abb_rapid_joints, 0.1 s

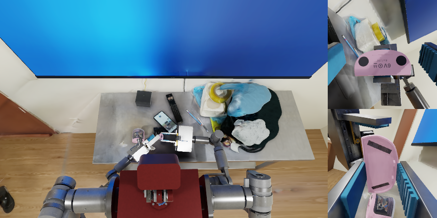R joints 118 -102 92 54 90 -84 62, 332 -21 199, 4 98 18, 95 -10 31, 32. L joints -59 -85 142 -118 13 7 -52, 327 26 213, 66 -75 -4, -34 -34 88, 74. Camera -36 -6 1311, 44 -2 -90, -2 -100 1
T_ROB_R: MoveAbsJ [117.6,-101.6,92.4,53.7,90.0,-84.3,61.9], vmax, fine, tool0;
T_ROB_R: g_MoveTo 31.9;
T_ROB_L: MoveAbsJ [-58.7,-85.4,142.5,-118.5,12.5,6.7,-52.2], vmax, fine, tool0;
T_ROB_L: g_MoveTo 74.0;

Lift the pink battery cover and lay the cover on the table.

T_ROB_R: g_MoveTo 26.2;
T_ROB_L: MoveAbsJ [-59.5,-87.3,142.5,-116.7,12.4,6.6,-52.2], vmax, fine, tool0;
